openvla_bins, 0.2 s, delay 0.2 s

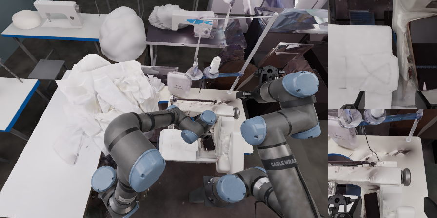R 397 -55 752, 3 5 100, 100 3 -3, 88. L 222 203 1053, -1 53 85, 100 6 -3, 71. Camera 1160, 1 -52 -85

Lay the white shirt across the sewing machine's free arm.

128 128 128 128 128 128 255 128 127 127 128 128 128 254
